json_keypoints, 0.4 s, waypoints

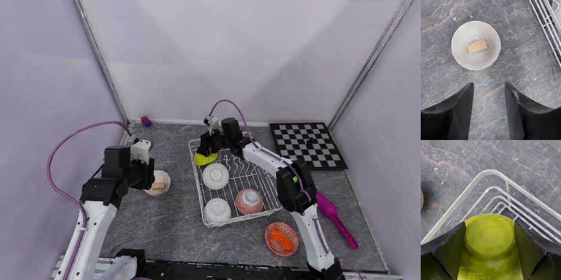R 488 115 124, 39 81 -44, 81 -53 -25, 58. L 258 286 234, 71 -15 -68, -20 -98 0, 36. Camera -120 47 885, 65 3 -76, 5 -100 0
{"right": {"points": [441.2, 18.1, 177.0, 456.7, 135.7, 133.8, 519.9, 94.2, 114.3]}, "left": {"points": [172.6, 304.1, 316.0, 252.4, 258.6, 233.9, 263.8, 313.2, 233.7]}}

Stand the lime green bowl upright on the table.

{"right": {"points": [437.4, 13.6, 197.8, 457.8, 126.5, 150.8, 507.8, 93.7, 134.6]}, "left": {"points": [172.8, 304.2, 315.9, 252.6, 259.0, 233.7, 263.9, 313.3, 233.5]}}
